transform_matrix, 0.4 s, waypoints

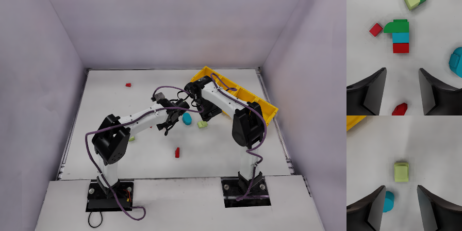R 337 -153 105, 14 -48 -87, -96 -26 -1, 48. L 306 60 90, 52 25 -82, 48 -88 3, 53. Camera -159 38 931, 51 -2 -86, -2 -100 1
right matrix: 0.227 -0.964 0.136 0.337 -0.837 -0.265 -0.480 -0.153 0.499 -0.005 -0.867 0.105; gripper: 0.048
left matrix: 0.709 0.480 0.518 0.306 0.410 -0.877 0.251 0.060 0.574 0.034 -0.818 0.090; gripper: 0.053

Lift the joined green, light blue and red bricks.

right matrix: 0.227 -0.964 0.138 0.336 -0.836 -0.266 -0.479 -0.153 0.499 -0.007 -0.867 0.104
left matrix: 0.718 0.487 0.498 0.307 0.406 -0.873 0.269 0.062 0.566 0.009 -0.825 0.074; gripper: 0.052
